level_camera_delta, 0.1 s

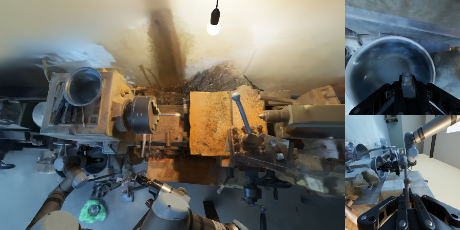R -333 927 -111, -91 4 42, 1 -100 10, 11. L -662 1143 -41, 14 99 2, 99 -14 9, 29. Camera 1050, -13 97 23, 99 13 0

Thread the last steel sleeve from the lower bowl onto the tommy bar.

R500500500500500500489 L506474492500510502471
